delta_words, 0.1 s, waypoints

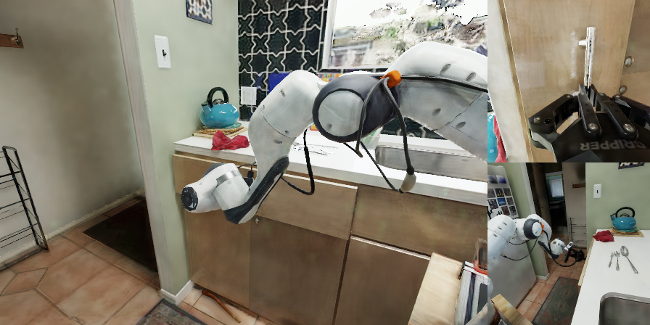R 1 444 849, 45 38 81, -18 92 -34, 12. Camera 298, 0 34 94, 100 0 0

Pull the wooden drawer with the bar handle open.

R left 40 near 60 tipnear 2 ccw 1 tipleft 2 close 12
